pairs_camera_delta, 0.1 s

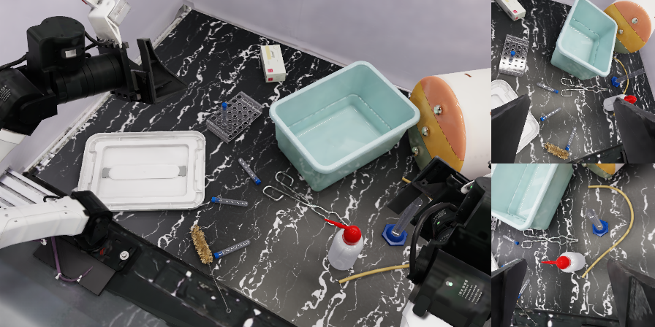R 286 66 721, 28 -40 87, 81 58 0, 89. L -140 -145 805, 74 -34 58, 66 23 -71, 90. Camera 975, 0 -53 -85

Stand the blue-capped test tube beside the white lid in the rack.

L: position x=+3 y=+7 z=+9 rotation rx=+1.2 ry=+0.6 rz=+2.9 grip=-40
